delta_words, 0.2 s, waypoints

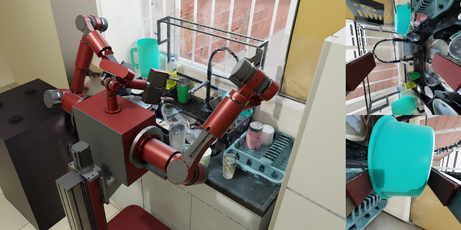R 309 830 1275, 32 39 87, 18 -92 35, 76. L 3 736 1294, 81 38 44, -30 92 -25, 92. Camera 1125, 0 56 83, 100 0 0

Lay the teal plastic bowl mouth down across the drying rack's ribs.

R right 98 down 43 near 37 cw 8 tipright 1 close 11 L right 0
